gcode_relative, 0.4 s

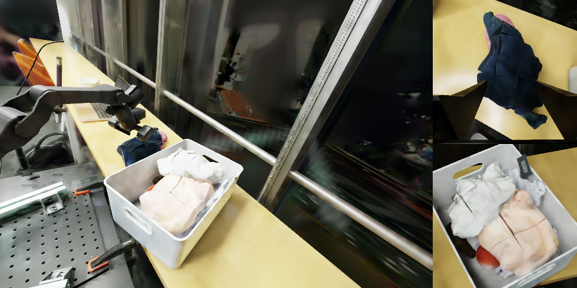R 490 316 115, 39 27 -88, 55 -84 -2, 85. Camera 292 -401 545, 61 63 -48, 78 -58 22

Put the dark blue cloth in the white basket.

G91 G1 X6.0 Y0.7 Z-41.1 A-0.2 B0.8 C-0.2 S84.9
